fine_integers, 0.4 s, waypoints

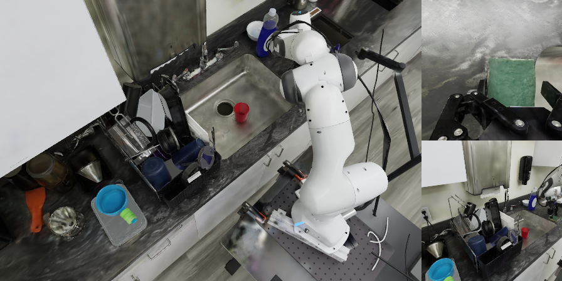R 425 -501 173, -36 3 -93, 8 100 0, 88. Camera 69 466 1367, 32 -32 -89, -70 -71 0
42489,-50144,17296,-1166,-27679,-281,8820

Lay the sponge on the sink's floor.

42253,-50221,16299,-1158,-27901,-177,8820
